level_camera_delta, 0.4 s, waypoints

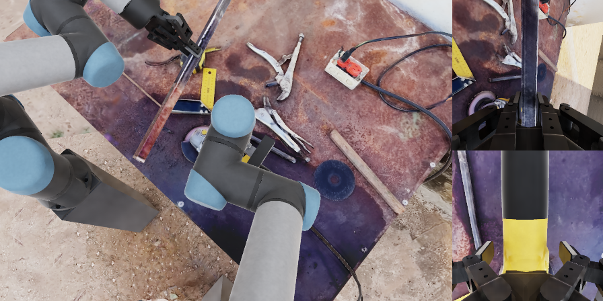R 14 828 215, 0 100 0, -55 0 -83, 85. L -77 646 409, 70 64 -32, 58 -77 -26, 19. Camera 909, 0 96 27, 100 0 0

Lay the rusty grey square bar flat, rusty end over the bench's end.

R502419527497519511501 L500500501500501500481
